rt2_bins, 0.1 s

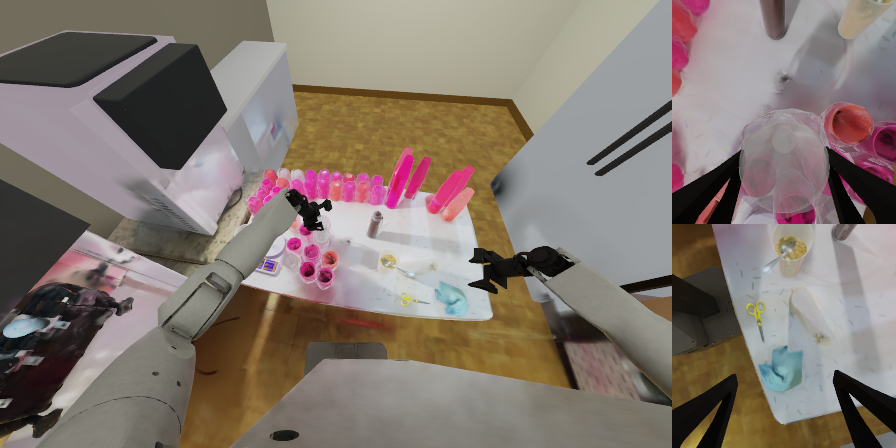R 389 -423 306, 15 39 -91, 93 -37 0, 89. L 638 141 241, 8 -44 -89, -98 -20 0, 72. Base. Head 0 58. Camera 158 61 1001, 53 1 -85, 1 -100 0

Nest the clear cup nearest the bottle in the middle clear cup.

0 128 128 128 128 128 128 2 129 129 127 128 127 128 57 128 128 128 128 128
